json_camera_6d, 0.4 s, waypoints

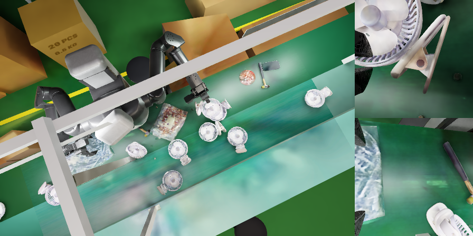R -582 186 1246, 31 -2 95, 42 90 -12, 92. L 235 -138 1355, 37 23 90, -39 -84 37, 14. Camera 1441, 0 -13 -99
{"right": {"position": [-0.582, 0.186, 1.246], "rotation": [0.853, -0.434, -0.291, 0.417, 0.901, -0.121], "gripper": 0.092}, "left": {"position": [0.235, -0.138, 1.355], "rotation": [-0.843, 0.489, 0.224, -0.390, -0.843, 0.371], "gripper": 0.014}}

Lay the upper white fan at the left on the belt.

{"right": {"position": [-0.582, 0.185, 1.246], "rotation": [0.852, -0.434, -0.292, 0.418, 0.901, -0.121], "gripper": 0.092}, "left": {"position": [0.246, -0.067, 1.274], "rotation": [-0.864, 0.474, 0.171, -0.408, -0.857, 0.314], "gripper": 0.000}}
